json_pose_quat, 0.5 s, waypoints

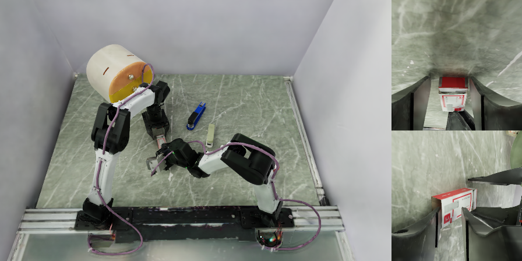R 288 98 24, 46 74 -50, 58 17 79, 25. L 365 125 13, -2 2 -100, 31 -95 -2, 48. Camera -186 4 948, 52 -4 -85, -2 -100 4
{"right": {"position": [0.288, 0.098, 0.024], "rotation": [0.035, 0.403, 0.766, 0.500], "gripper": 0.025}, "left": {"position": [0.365, 0.125, 0.013], "rotation": [0.010, -0.988, -0.156, 0.010], "gripper": 0.048}}

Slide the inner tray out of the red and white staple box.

{"right": {"position": [0.287, 0.097, 0.022], "rotation": [0.031, 0.405, 0.771, 0.490], "gripper": 0.026}, "left": {"position": [0.367, 0.124, 0.017], "rotation": [0.005, -0.988, -0.155, 0.008], "gripper": 0.047}}
